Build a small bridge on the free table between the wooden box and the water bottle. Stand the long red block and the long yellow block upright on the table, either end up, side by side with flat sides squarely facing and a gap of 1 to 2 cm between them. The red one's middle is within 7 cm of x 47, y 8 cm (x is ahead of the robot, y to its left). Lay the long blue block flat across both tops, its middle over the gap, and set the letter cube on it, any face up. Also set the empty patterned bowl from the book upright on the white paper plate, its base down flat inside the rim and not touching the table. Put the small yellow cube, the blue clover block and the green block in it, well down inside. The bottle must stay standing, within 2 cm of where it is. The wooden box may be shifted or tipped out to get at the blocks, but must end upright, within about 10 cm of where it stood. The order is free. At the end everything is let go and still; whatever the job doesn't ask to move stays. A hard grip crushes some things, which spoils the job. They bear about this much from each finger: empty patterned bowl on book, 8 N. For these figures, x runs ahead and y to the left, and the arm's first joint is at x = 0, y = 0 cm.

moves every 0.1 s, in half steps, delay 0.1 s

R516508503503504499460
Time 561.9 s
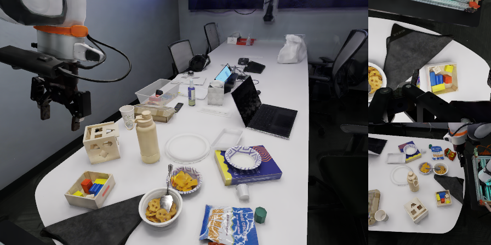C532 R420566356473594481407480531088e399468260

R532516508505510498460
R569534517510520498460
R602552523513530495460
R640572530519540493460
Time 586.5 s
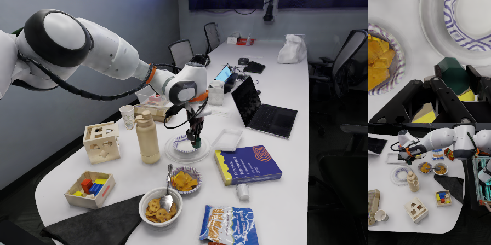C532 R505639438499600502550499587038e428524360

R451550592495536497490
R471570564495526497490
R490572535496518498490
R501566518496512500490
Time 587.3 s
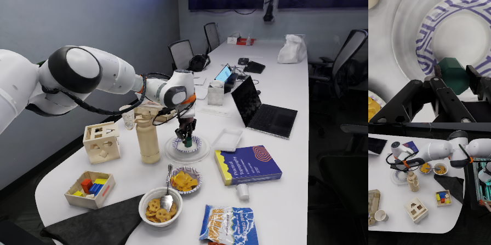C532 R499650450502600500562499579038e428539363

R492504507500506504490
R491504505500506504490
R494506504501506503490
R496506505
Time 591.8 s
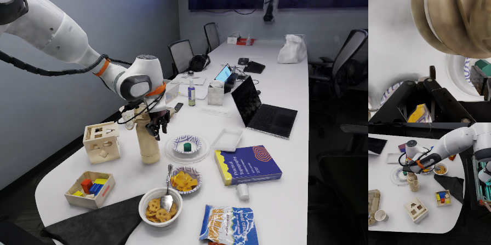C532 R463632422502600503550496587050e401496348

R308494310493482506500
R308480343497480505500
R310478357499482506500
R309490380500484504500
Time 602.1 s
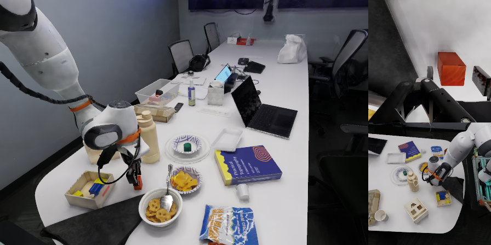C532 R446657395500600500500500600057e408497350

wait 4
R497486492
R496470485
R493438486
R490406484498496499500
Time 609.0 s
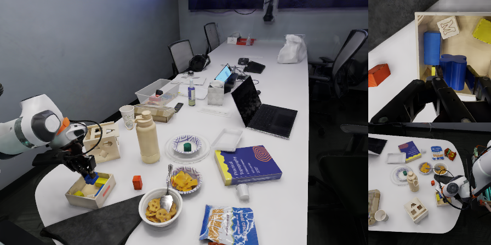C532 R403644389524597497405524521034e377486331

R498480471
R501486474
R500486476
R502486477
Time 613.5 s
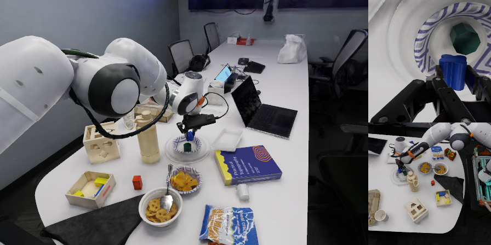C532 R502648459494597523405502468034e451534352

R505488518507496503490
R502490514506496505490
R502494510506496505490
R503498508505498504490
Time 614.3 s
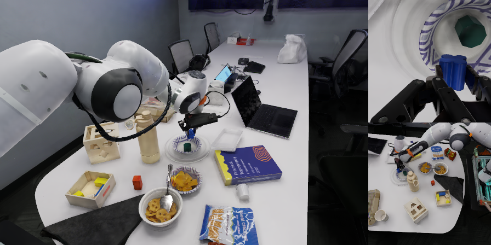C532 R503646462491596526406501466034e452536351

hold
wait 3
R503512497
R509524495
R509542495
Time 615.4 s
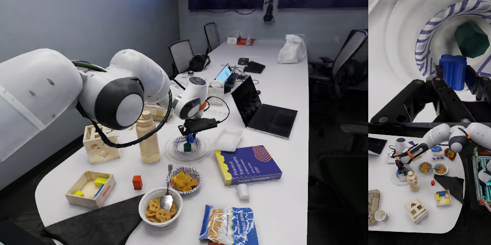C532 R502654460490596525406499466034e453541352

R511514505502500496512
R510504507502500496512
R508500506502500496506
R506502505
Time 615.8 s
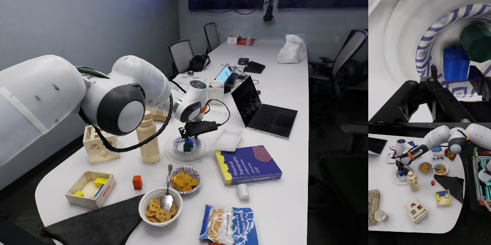C532 R503656461490596526406500466046e453544352

R504504502
R504504502
R504504502
R504502502
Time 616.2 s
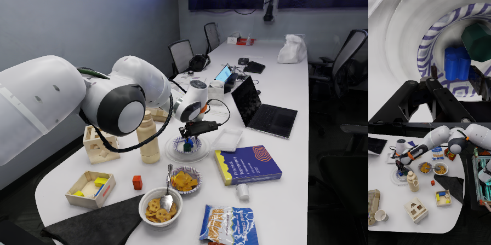C532 R503656461491596526406500466046e453544352

hold
hold
hold
hold
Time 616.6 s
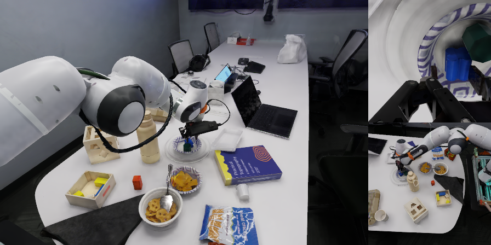C532 R503656461491596526406500465046e453544352

hold
hold
hold
hold
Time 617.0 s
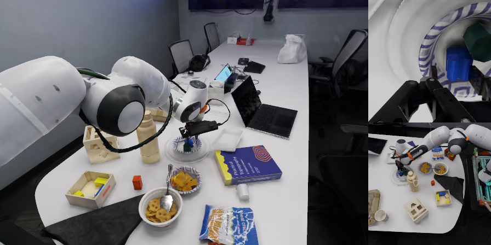C532 R504656461492596526406501466046e453544352

hold
R500484496
R501466489
R501432478
R498402466
R474402433495504502539
R450412404491508505539
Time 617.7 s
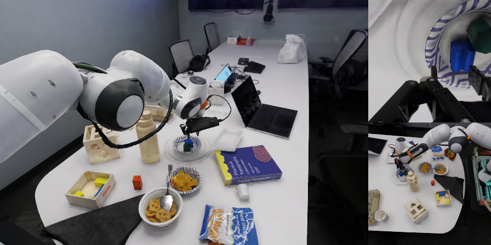C532 R506648462494596528406504466049e452536351

R411442364489512506536
R383466333485518509526
R356482307482522509517
R332496281478524510508
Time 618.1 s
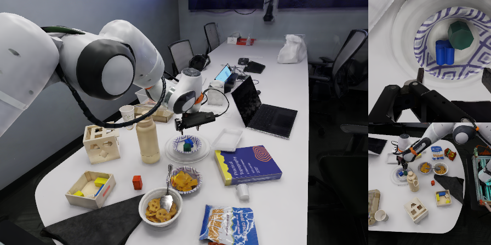C532 R500640454496596528405505470081e451520348

R311508271475524511500
R295514266473526510500
R290508277476526509500
R301492302480528504500
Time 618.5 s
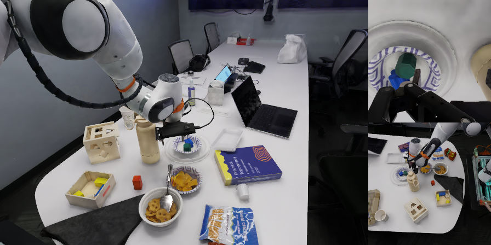C532 R474644427495598519402498482085e441500342

R310474330484528501500
R315466348485528500500
R312468362485526500500
R312472373487526499500
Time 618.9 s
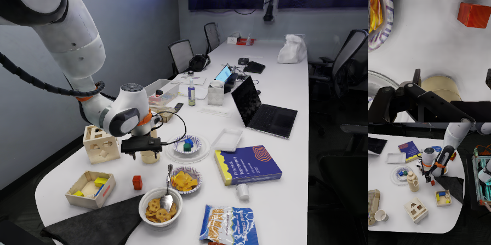C532 R447644408496599512400497493085e427489338

R310476386487528499500
R310480392489528499500
R311484404490528498500
R314486412490526498500
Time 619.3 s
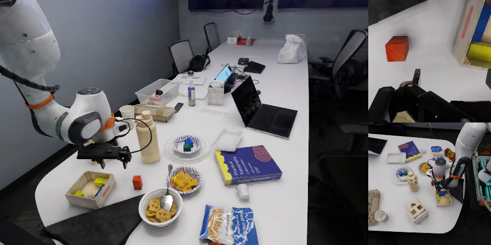C532 R418643395498600506400498505085e410483336

R329488421490526498500
R345488430490524498500
R382504441492520498500
R412518448491518500500
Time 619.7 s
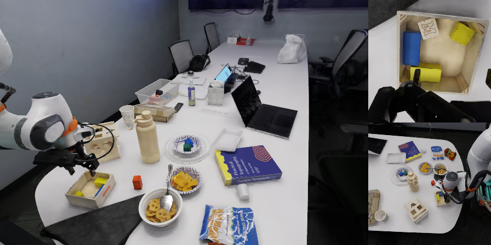C532 R394643389500600503401500513085e396481333

R454528457493514501500
R482538467493510501500
R496532476496508500500
R499522482496508500500
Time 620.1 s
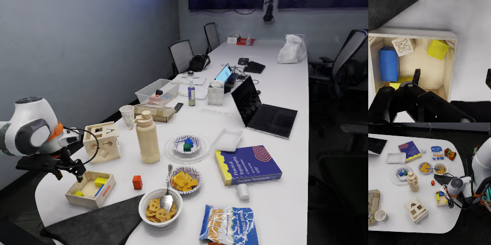C532 R386647384501600501402501517085e390482333

R497514488497506503500
R493506490497506503500
R493504490497506503500
R494504489497504503500
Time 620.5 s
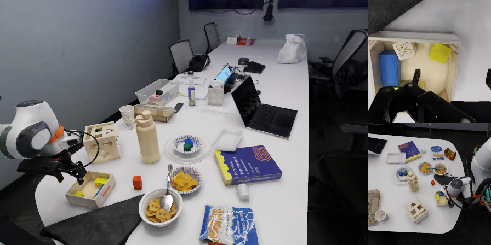C532 R386648384501600501402501518085e389484335

R494504489
R498504490
R500502491
R501500494
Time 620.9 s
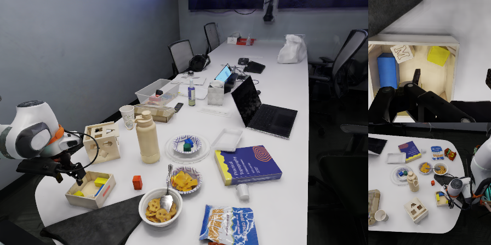C532 R386648383500600500402500520085e390484335

R500498496
R500498496
R500498496
R500498496
R500498496
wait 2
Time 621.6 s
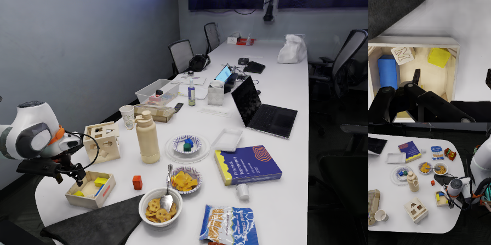C532 R386649383500600500402500520085e390484335

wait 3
R496512498
R493526497
R493550497
R496570500
R500572509
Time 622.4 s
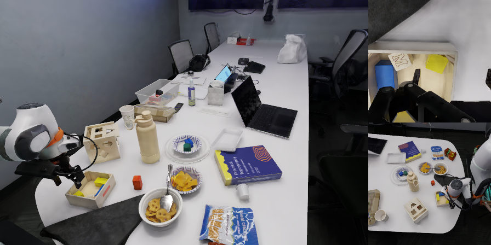C532 R385651381499600498402500520085e390485337

R504568515
R504550520505502498500
R502534521507502499500
R499522522507500499500
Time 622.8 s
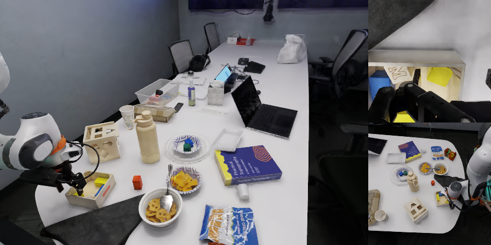C532 R385658380500600497402501520085e389491342

R500514520506500501500
R500512520
R501510518
R502524514
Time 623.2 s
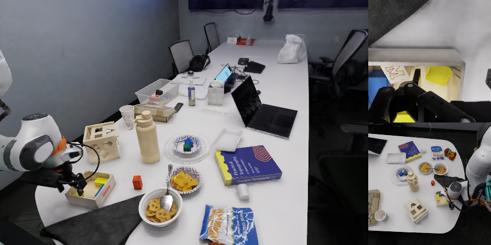C532 R385659381500600499402500521085e390493344

R502536510
R502542505
R500542504
R500530504
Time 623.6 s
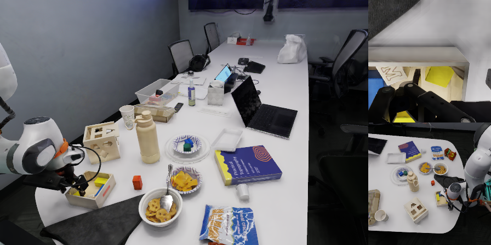C532 R385663382500600500402500522085e390495347

R500518504
R494506508
R486500511
R483498517
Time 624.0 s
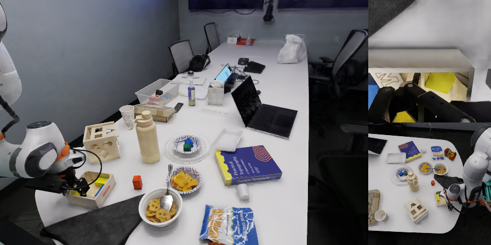C532 R384666383500600500402500522085e389499349

R484498519
R486500520
R486502520
R489502519
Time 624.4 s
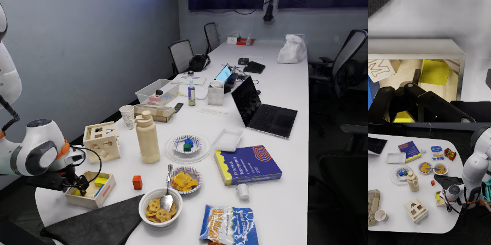C532 R383666386499600502402498522085e389499349

R493502521495498497500
R496502518495498497500
R496500518495498496500
R498500510495498496500
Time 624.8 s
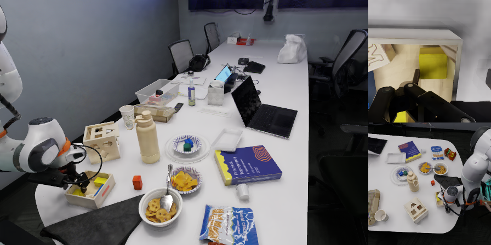C532 R382666390499600502402498521085e388500350

R497500503495498497500
R502484496
R508470493
R509436491
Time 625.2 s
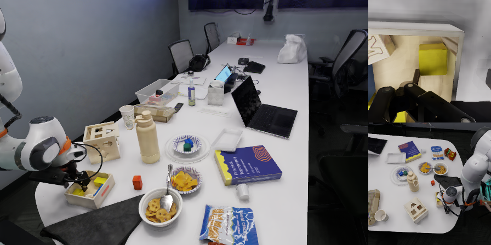C532 R382666392499600502402499521085e388499349

R507404490
R507390485493512497460
R506388477491526496460
R506408468485552493462
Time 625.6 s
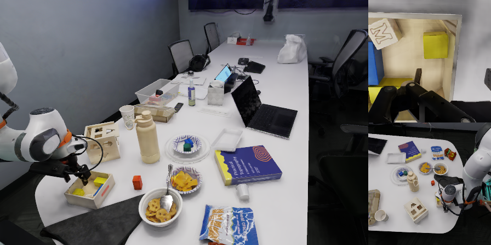C532 R384656394500600501403500526072e387493344

R508432464484572492472
R510450465483588490482
R513460466481596489492
R513464471481600489500
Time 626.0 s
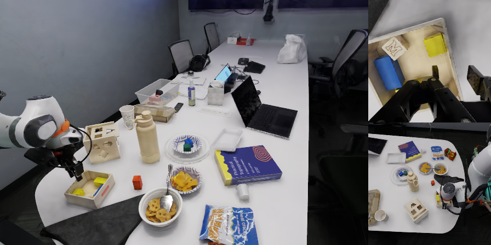C532 R386649392503600495417505556043e383487337

R512464479480600491500
R509464485480602491500
R509462486480602491500
R508464488480596491500
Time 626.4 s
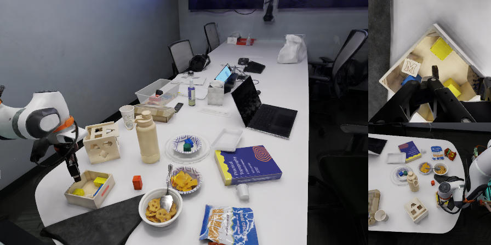C532 R390646390503599484462516591043e380486334

R506466487482590492500
R502474486484576492500
R499482484485564493500
R491498482489544495500
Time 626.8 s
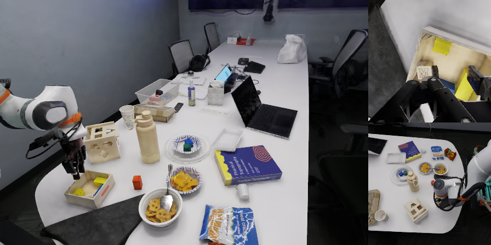C532 R393643390498597477501523597043e380486334

R487512481491526496500
R488512483493514497500
R489508486492508498500
R489502490494506499500
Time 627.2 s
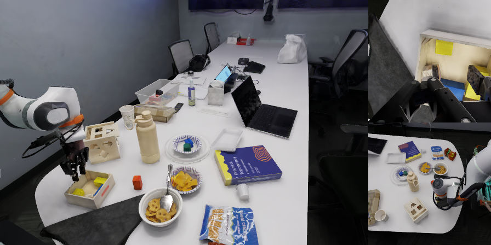C532 R393645388497597476511524596043e379487335

R487496494496504500500
R485494493496504500500
R485492493496504500500
R488494492
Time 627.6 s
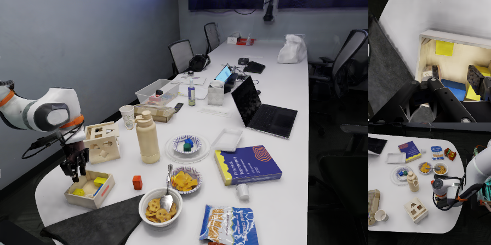C532 R392645388497597475512525596043e379488335

R494494495
R500494496
R503496497
R503496499
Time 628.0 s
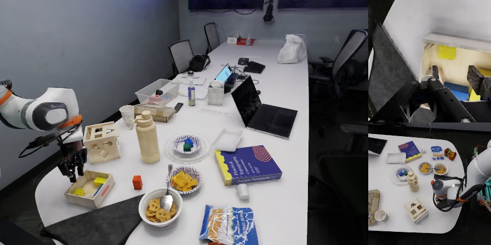C532 R391645387497596474513526596043e378488335

hold
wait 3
R497508497500502500500
R495518496500506500500
R493534492500508500500
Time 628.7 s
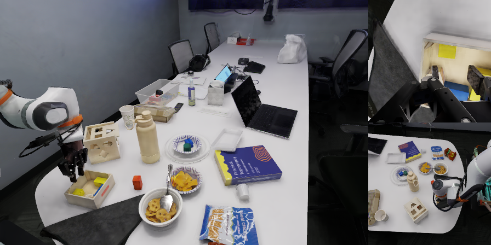C532 R391645387496596474514526596043e378488335

R492546490500510500500
R495550491501510498500
R502548496502508496500
R506538505503506497500
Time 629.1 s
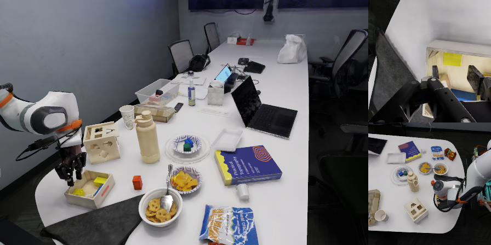C532 R388649385494596473518528594043e376490336

R508526510
R509518513
R509514515
R508514512
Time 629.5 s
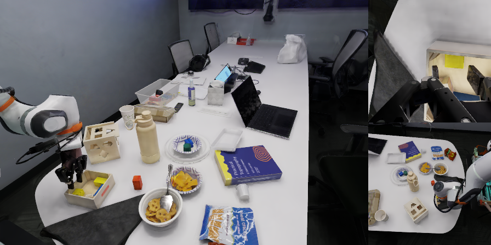C532 R389650384494596472520528594043e376491337

R508514512
R506524505
R504532500
R501540494
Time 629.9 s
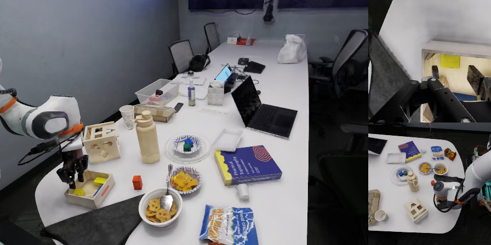C532 R389652385494596474521526594043e376492338

R500544491
R502540492
R503536493
R503524497502494501500
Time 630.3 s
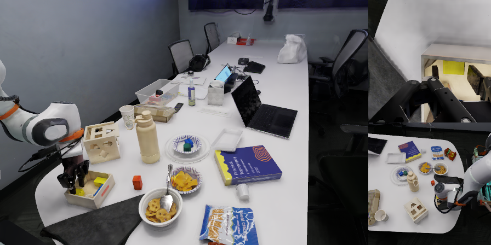C532 R389658383495596474523526594043e375495341

R504512502502494501500
R503504503502494501500
R501500503501494503500
R501506503501494503500
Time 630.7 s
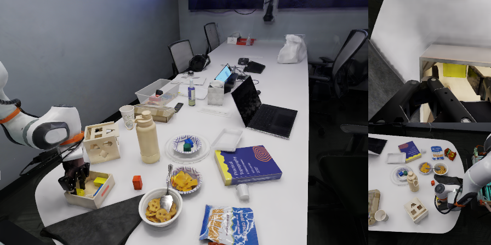C532 R389660383495597474523526594043e375497342

R502514501501494503500
R503520499
R504524500
R504520500500496500460
